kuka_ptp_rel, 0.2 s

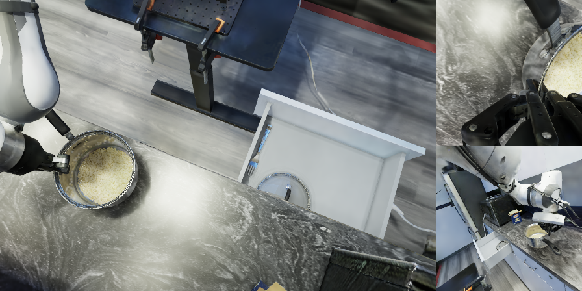R joints -45 44 42 -98 -25 128 -13, 654 -76 108, -3 15 -99, -29 94 15, 7. Camera 653 296 823, -23 -8 -97, -34 94 0

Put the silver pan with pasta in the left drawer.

PTP_REL {A1 -0.14, A2 0.26, A3 0.15, A4 0.11, A5 -0.02, A6 -0.06, A7 -0.13}
GRIP(0.3)
